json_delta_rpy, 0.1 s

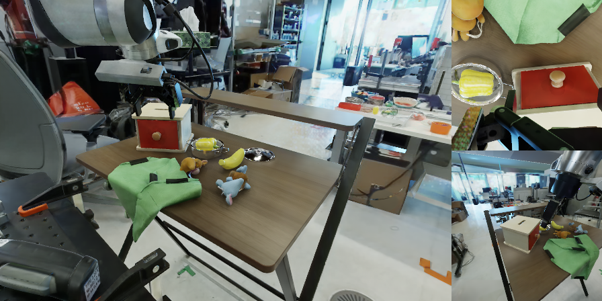R 582 247 124, 24 20 -95, -60 80 2, 88. Camera 239 -348 323, 66 64 -40, 71 -71 3

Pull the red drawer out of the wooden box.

{"arm": {"position": {"x": -1.1, "y": 3.0, "z": 0.5}, "rotation": {"roll": 0.1, "pitch": -0.1, "yaw": 0.6}, "grip": 1.00}}
